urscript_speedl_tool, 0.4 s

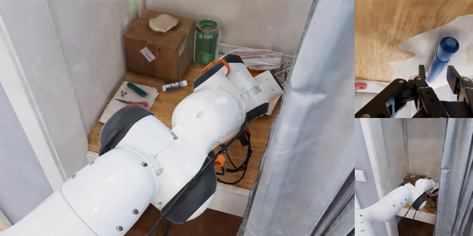R 28 852 688, -71 71 -3, 5 0 -100, 35. Camera 877, 0 74 68, 100 0 0

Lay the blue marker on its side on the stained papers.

speedl(in_tool([-0.145, 0.000, -0.145, 0.00, 0.00, 0.00]), a=5)
rq_move(153)
